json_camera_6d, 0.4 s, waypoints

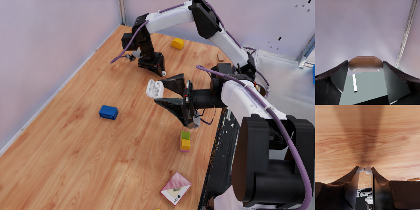R 14 -157 979, 20 54 82, 37 -81 45, 26. L 10 -34 590, -96 6 26, -13 76 -64, 68. Camera 700, 0 -61 -79
{"right": {"position": [0.014, -0.157, 0.979], "rotation": [-0.910, -0.210, 0.358, 0.366, -0.812, 0.454], "gripper": 0.026}, "left": {"position": [0.010, -0.034, 0.590], "rotation": [0.236, 0.646, 0.726, -0.130, 0.761, -0.636], "gripper": 0.068}}

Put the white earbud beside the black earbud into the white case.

{"right": {"position": [-0.022, -0.180, 0.954], "rotation": [-0.834, -0.552, 0.001, 0.550, -0.830, 0.094], "gripper": 0.021}, "left": {"position": [0.010, -0.034, 0.590], "rotation": [0.237, 0.648, 0.724, -0.130, 0.760, -0.637], "gripper": 0.052}}
